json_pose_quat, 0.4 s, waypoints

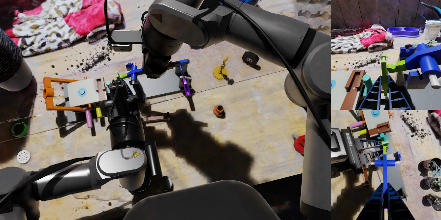R 476 -37 182, 7 24 -97, 97 -23 1, 8. L 495 56 86, 97 1 -26, 1 -100 0, 12. Camera 144 -7 841, 30 -6 -95, -21 -98 0
{"right": {"position": [0.476, -0.037, 0.182], "rotation": [0.075, -0.778, -0.615, -0.102], "gripper": 0.008}, "left": {"position": [0.495, 0.056, 0.086], "rotation": [0.002, -0.794, -0.004, -0.608], "gripper": 0.012}}

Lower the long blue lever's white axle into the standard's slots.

{"right": {"position": [0.490, -0.037, 0.181], "rotation": [0.082, -0.735, -0.666, -0.094], "gripper": 0.000}, "left": {"gripper": 0.000}}
